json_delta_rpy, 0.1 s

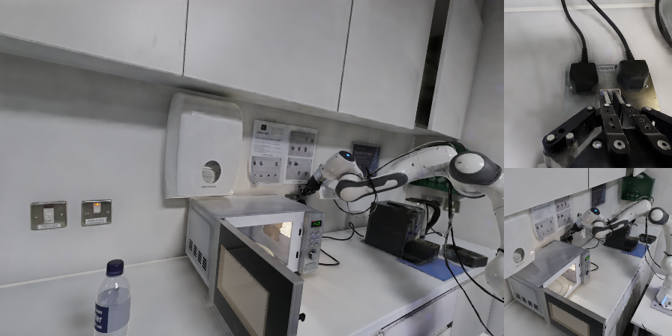R 811 114 238, 72 4 -70, -2 100 3, 9. Camera -119 960 484, 86 -51 -10, -50 -86 10

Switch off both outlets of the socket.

{"arm": {"position": {"x": 0.9, "y": 0.1, "z": -0.1}}}
